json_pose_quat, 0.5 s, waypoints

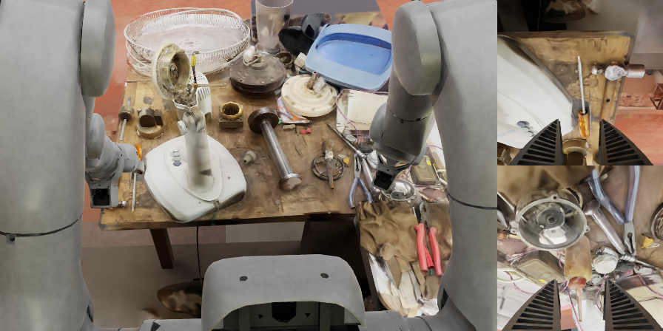R 550 -369 102, 54 -36 -76, 55 83 0, 59. L 527 283 102, 55 0 -84, 0 100 0, 49. Camera -121 36 868, 65 -4 -76, -4 -100 1
{"right": {"position": [0.550, -0.369, 0.102], "rotation": [0.329, 0.271, 0.900, -0.099], "gripper": 0.059}, "left": {"position": [0.527, 0.283, 0.102], "rotation": [0.284, 0.002, 0.959, 0.000], "gripper": 0.049}}

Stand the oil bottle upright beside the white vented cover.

{"right": {"position": [0.554, -0.377, 0.069], "rotation": [0.326, 0.271, 0.900, -0.100], "gripper": 0.051}, "left": {"rotation": [0.284, 0.002, 0.959, 0.001], "gripper": 0.050}}
